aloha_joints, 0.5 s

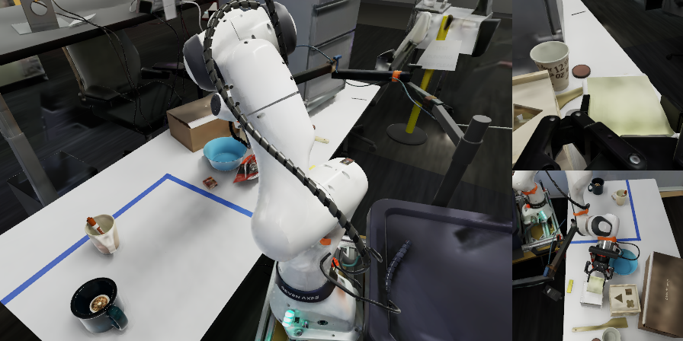R joints -32 36 -34 -112 -80 141 -43, 676 173 183, 72 -53 -44, -59 -81 0, 77. Camera -412 -4 797, 75 20 -63, 26 -97 0
[-0.560, 0.627, -0.598, -1.951, -1.400, 2.466, -0.754, 0.87]

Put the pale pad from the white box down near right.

[-0.388, 0.528, -0.557, -2.132, -1.325, 2.267, -0.657, 0.42]
